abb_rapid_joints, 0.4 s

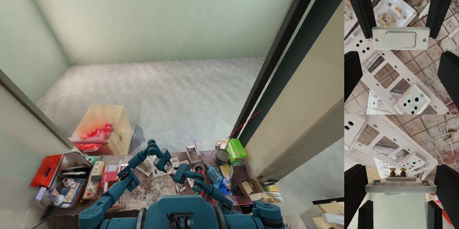R joints 120 -103 34 107 14 -88 11, 390 32 122, 38 60 -71, -85 53 -1, 56. L joints -132 -96 141 -97 -55 109 46, 415 70 146, -21 -34 -92, -84 53 -1, 66. Camera -60 22 1265, 69 0 -73, -2 -100 -2
T_ROB_R: MoveAbsJ [120.4,-102.9,33.5,106.8,14.1,-87.8,10.7], vmax, fine, tool0;
T_ROB_R: g_MoveTo 56.0;
T_ROB_L: MoveAbsJ [-132.2,-96.3,141.3,-96.9,-55.0,109.3,46.3], vmax, fine, tool0;
T_ROB_L: g_MoveTo 66.3;

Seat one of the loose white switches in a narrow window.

T_ROB_R: g_MoveTo 50.0;
T_ROB_L: MoveAbsJ [-131.5,-97.0,142.9,-95.5,-53.9,108.3,46.6], vmax, fine, tool0;
T_ROB_L: g_MoveTo 66.2;
